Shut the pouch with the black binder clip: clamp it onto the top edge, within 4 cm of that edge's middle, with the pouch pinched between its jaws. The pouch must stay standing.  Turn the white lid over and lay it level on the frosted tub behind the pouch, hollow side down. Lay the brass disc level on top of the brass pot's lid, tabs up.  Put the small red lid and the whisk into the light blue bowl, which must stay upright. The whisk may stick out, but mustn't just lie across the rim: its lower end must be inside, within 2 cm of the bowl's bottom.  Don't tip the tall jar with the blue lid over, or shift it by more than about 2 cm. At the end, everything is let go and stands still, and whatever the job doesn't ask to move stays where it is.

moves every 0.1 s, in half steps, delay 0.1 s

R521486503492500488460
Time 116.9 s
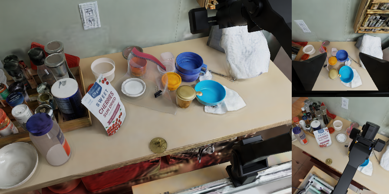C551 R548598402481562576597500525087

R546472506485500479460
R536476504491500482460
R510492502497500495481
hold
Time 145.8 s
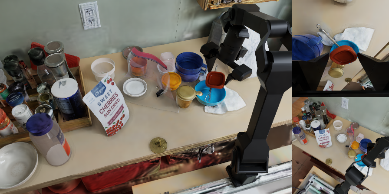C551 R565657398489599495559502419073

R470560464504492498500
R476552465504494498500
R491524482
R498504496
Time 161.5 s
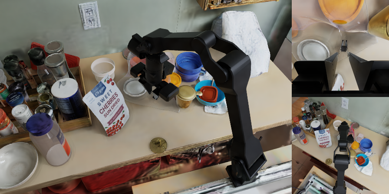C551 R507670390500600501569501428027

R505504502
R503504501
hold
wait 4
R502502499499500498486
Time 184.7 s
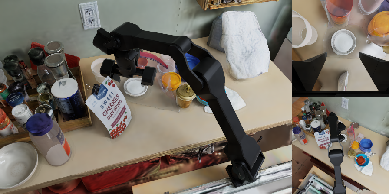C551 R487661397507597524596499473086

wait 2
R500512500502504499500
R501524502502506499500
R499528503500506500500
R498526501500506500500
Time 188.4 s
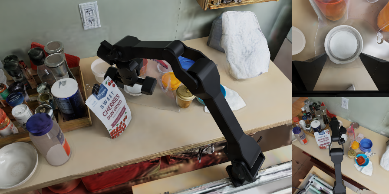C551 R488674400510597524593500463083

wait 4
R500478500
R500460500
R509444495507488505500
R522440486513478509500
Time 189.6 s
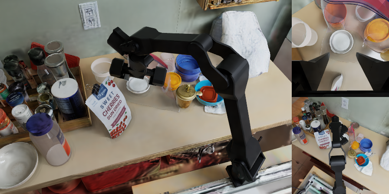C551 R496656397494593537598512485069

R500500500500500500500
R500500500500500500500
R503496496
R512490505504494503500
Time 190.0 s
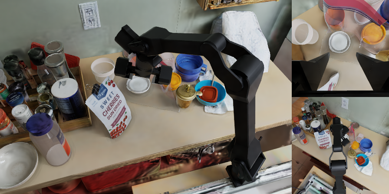C551 R498655397491592538598514489071

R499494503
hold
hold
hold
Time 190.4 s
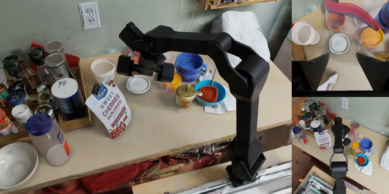C551 R498654398490592539598515490071

hold
R502508504497508499500
R502530508487524497500
R509558513478542496500
R513574516472556494500
R515578512473560491500
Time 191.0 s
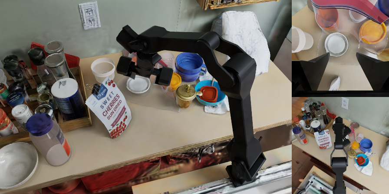C551 R499662400499595530595511470071

R516570510477554489500
R512544505485536492500
R505518502494514496500
R503504501
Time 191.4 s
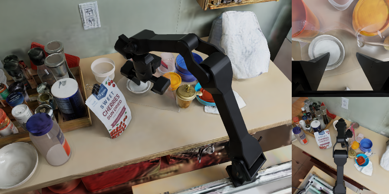C551 R502673401512598516581500441071

R502504499
R502504499
hold
R502504499
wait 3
R504498498
R507496496
R505496497
hold
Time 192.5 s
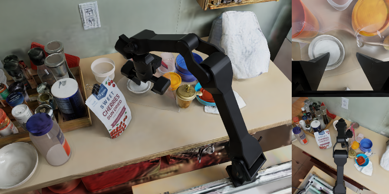C551 R502673401512598516581500441071

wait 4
R500496500
R500494500
R504494498
R504498495
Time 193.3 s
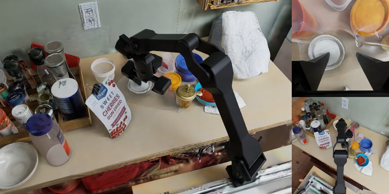C551 R503673400513598515581499441071

R503500496
R502498499
hold
hold
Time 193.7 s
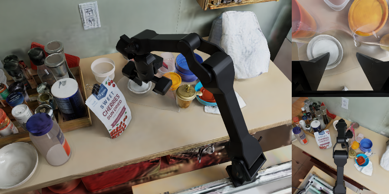C551 R504672400512598515581499441071

hold
R500498500500500500495
R501500502500500500495
R500498500501500502493
R500500500500500500493
R500500500500500500493
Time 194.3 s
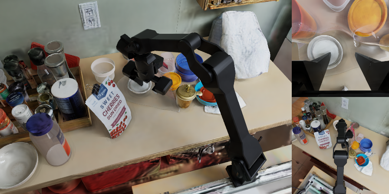C551 R504672400512598516581499441059

R498500501500500500493
R500502500500500500493
R500500500500500500493
R500502500500500500493
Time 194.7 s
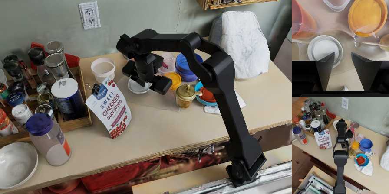C551 R504672400512598516581499441046

R500498500500500500493
R500500500500500500493
R500498500500500500493
R498500501500500500493
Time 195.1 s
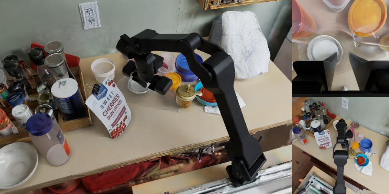C551 R504672400512598516581499441024

R500500500500500500493
R500500500500500500493
R502502499500500500496
R500500500500500500493
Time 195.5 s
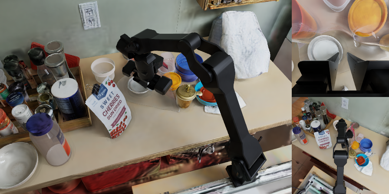C551 R504672400512598516581499441015

hold
hold
R498500501500500500494
hold
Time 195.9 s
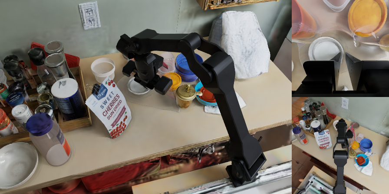C551 R504672400512598516581499441011

hold
hold
hold
hold
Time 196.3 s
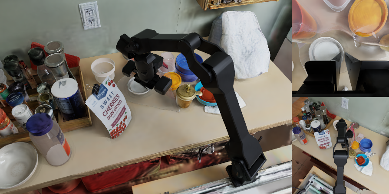C551 R504672400512598516581499441008

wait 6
R500502500
R500506500
R502506499
R500504500
hold
hold
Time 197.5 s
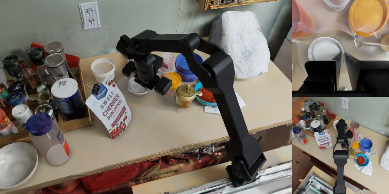C551 R504673400512598516581499441008

hold
hold
R501502497500500500495
R502502499500500500495
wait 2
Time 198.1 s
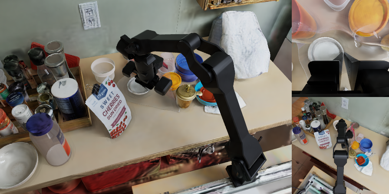C551 R504673400512598516581500441002

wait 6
R501488497
R501478493
R500482496
R498490501
R497496504
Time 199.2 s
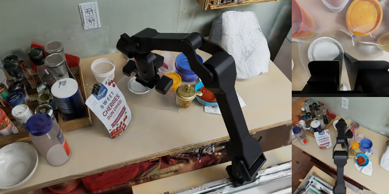C551 R504671399513598515581499441002

R498496501
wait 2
R499498494500502500500
R499500467501510502500
R499502433499518503500
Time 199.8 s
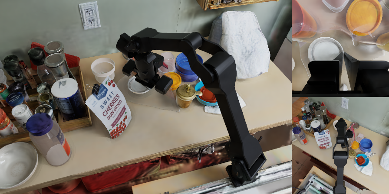C551 R504670398512598515580499440002

R504506402496524502500
R512508388496530502500
R522512381496532502500
R531514385498532501500
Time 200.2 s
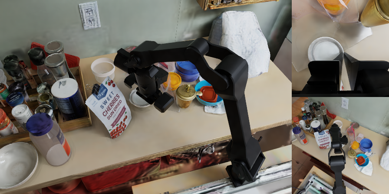C551 R506672376514598511566499425002

R536514399498528501500
R532512423499522498500
R523508452499514498500
R511504481
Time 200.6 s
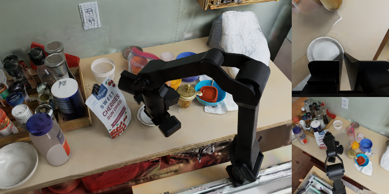C551 R512673360516598509553499415002

R504502495
hold
hold
hold
R500496500500500500540
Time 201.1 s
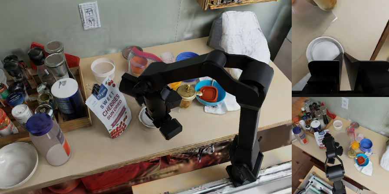C551 R513673360516598509553499415002

R502494499500500500540
R500476500500500500540
R500460500500500500540
R506464495505484504536
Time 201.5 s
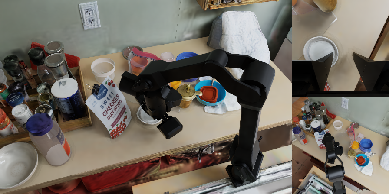C551 R513671360516598509553499415057

R514480488510472506522
R512494492507478505500
R512492494506480504500
R512490492507476505500
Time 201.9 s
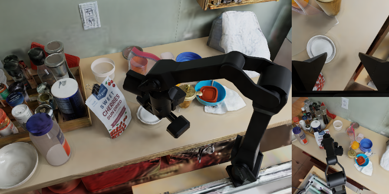C551 R515667358512598514564504423085

R511490490507476505500
R512492492507480505500
R510490493506480504500
R511490495506480504500
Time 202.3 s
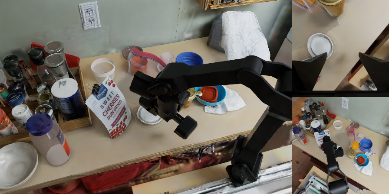C551 R518665356506598520574509434085

R508492494506482504500
R508494494506486504500
R508494494504486503500
R506494495504488503500
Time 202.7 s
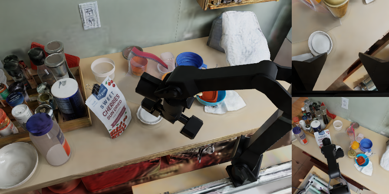C551 R519664354501597524582513444085

R505494497504488503500
R505494497504490503500
R504496495504488503500
R503496496504492503500
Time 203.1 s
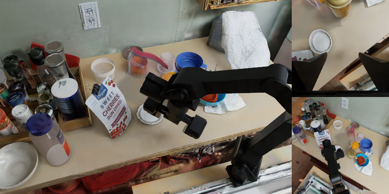C551 R521663354497597526586515452085

R504496498504494503500
R505496497504492503500
R506496495504490503500
R505494497504488503500
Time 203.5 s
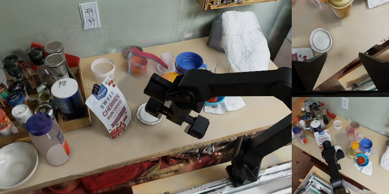C551 R522662353494596527588518457085

R504494495504488503500
R504496495504490503500
R504496495504490503500
R504496498501494502500
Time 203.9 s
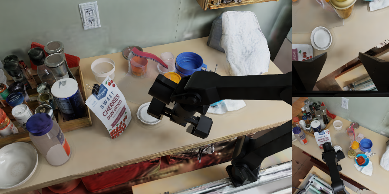C551 R523661352491595529591520464085

hold
hold
hold
hold
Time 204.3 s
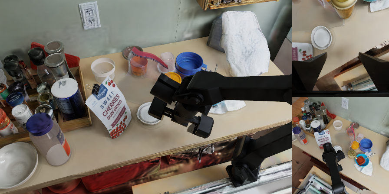C551 R523661352490595529592520466085

hold
R498502501502498499500
R493506504504492500500
R490512507508484503500
R485518510511476503500
R482522514515468503500
R481522516520464503500
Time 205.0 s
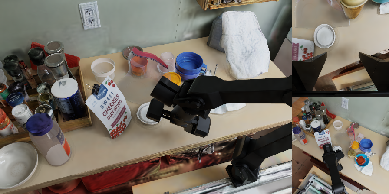C551 R520664354483593533595524481085

R481524516523460502500
R479522515527458500500
R480520514531456500500
R482518514533454499500
